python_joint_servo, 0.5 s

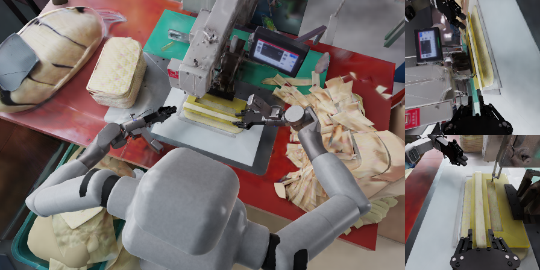R joints 63 41 -82 -74 42 5 54, 459 -29 51, -2 80 -59, 100 2 -1, 33. L joints 30 48 -2 -105 56 -25 9, 406 234 62, 77 -61 -21, -16 13 -98, 13. Camera -20 -46 1050, 34 12 -93, 34 -94 0
right.servo_j([1.106, 0.709, -1.439, -1.296, 0.738, 0.082, 0.935])
right.gripper.move(0.033)
left.servo_j([0.522, 0.844, -0.028, -1.838, 0.984, -0.445, 0.159])
left.gripper.move(0.013)

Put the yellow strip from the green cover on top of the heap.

right.servo_j([1.126, 0.726, -1.426, -1.327, 0.749, 0.105, 0.938])
right.gripper.move(0.022)
left.servo_j([0.592, 0.861, -0.086, -1.863, 0.970, -0.450, 0.176])
left.gripper.move(0.014)
